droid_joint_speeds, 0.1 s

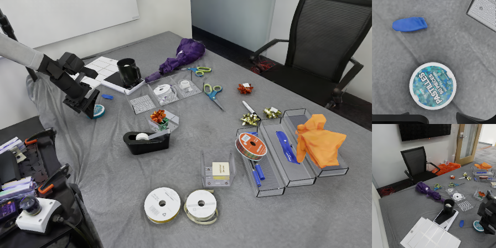R joints 21 109 59 -17 0 -1, 337 132 34, 36 14 -92, 38 -93 0, 74. Camera 265 -733 624, 40 63 -67, 81 -58 -6

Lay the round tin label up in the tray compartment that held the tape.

[-0.01, 0.16, 0.18, -0.07, -0.04, 0.00, 0.00]
